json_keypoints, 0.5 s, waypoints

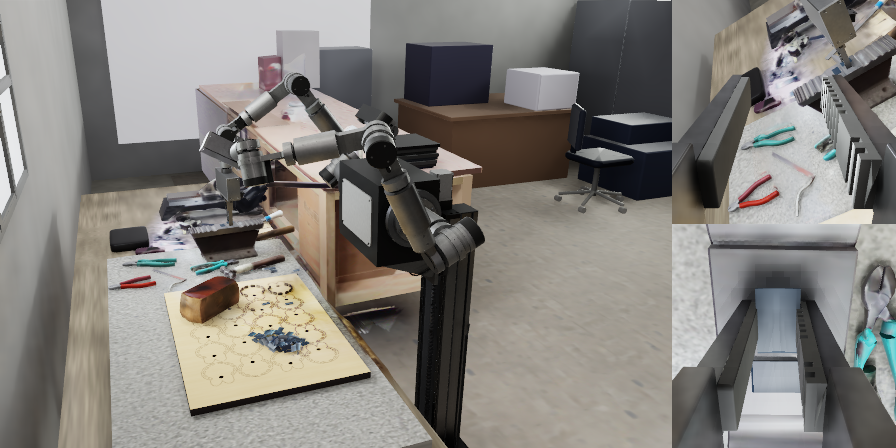R 453 -464 126, 0 1 -100, -6 100 1, 14. L 522 -56 438, 0 -94 -34, -86 17 -47, 28. Base. Head 0 51. Camera 795 1514 835, -33 -88 -34, -94 35 0
{"right": {"points": [453.1, -464.3, 245.8, 454.0, -480.7, 125.7, 451.8, -446.4, 125.9]}, "left": {"points": [522.8, 56.7, 478.9, 501.7, -51.9, 426.7, 542.9, -60.2, 449.1]}, "base": [0.0, 0.0, 0.000], "head": [0.000, 0.899]}

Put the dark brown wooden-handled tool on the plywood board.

{"right": {"points": [452.7, -464.0, 259.1, 453.7, -490.4, 138.9, 450.2, -436.2, 139.3]}, "left": {"points": [522.8, 56.4, 478.8, 502.3, -52.3, 426.9, 542.1, -60.4, 448.5]}, "base": [-0.2, -0.1, 0.000], "head": [0.000, 0.897]}
